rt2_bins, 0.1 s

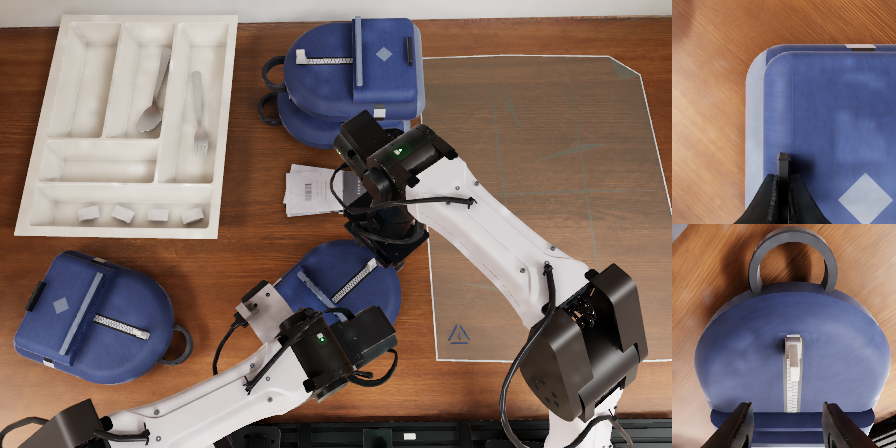R 285 24 124, -15 14 -98, -70 -71 0, 35. L 157 146 87, 30 31 -91, 72 -69 0, 6. Camera 59 55 896, 32 3 -95, 5 -100 -2

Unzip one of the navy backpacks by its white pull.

0 127 128 125 128 128 128 162 128 128 128 128 128 128 255
